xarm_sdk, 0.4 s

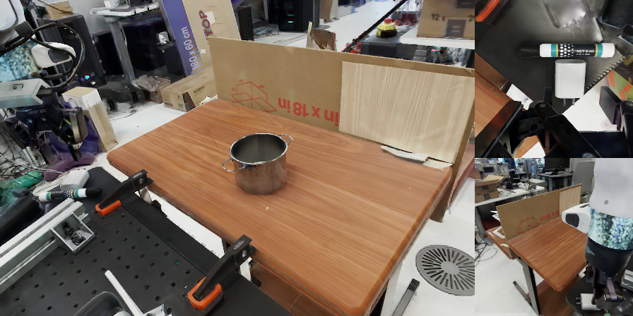R 265 280 53, 0 -1 -100, -72 69 -1, 53. Camera 174 -361 358, 53 65 -55, 72 -68 -12
arm.set_servo_cartesian([264.8, 280.4, 52.5, -179.7, -0.2, -133.6])
arm.set_gripper_position(513)

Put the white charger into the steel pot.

arm.set_servo_cartesian([265.3, 280.6, 29.1, -180.0, -0.2, -134.0])
arm.set_gripper_position(507)
